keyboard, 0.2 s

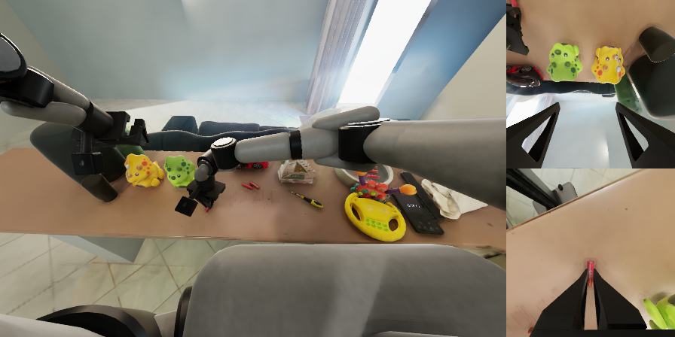R -148 478 282, -7 98 -17, -93 0 37, 9. L -327 263 342, -2 89 46, -100 -1 -3, 90. Base. Camera 491, 0 73 69, 100 0 0

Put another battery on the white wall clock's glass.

R> a1 r4 s1 x9
